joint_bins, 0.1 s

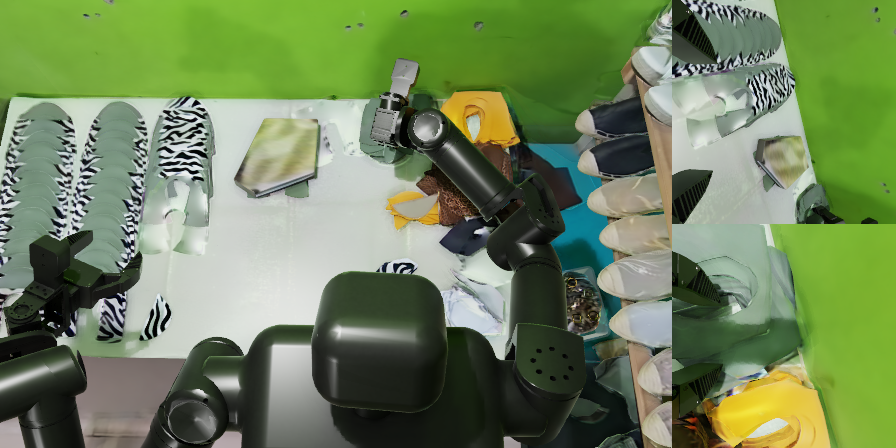R joints -64 -14 61 -64 -118 33 -87, 601 -113 44, 37 -29 -88, -32 -93 17, 58. L joints 48 29 86 -148 48 62 -53, 264 443 234, 76 -30 -57, -38 -93 -2, 94. Camera -24 45 1207, 32 1 -95, 1 -100 0

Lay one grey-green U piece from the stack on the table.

128 128 128 128 128 128 128 153 128 128 128 128 128 128 128 255
